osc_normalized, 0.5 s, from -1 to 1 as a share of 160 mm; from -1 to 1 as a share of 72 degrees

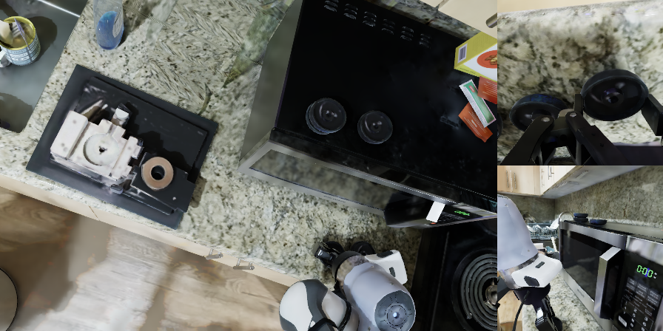R 466 -239 22, 30 -16 -94, 45 89 -1, 60. Camera 452 208 1006, 21 -25 -95, -5 -97 24

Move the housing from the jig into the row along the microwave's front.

[0.002, -0.002, 0.001, 0.000, 0.000, 0.000, 0.55]
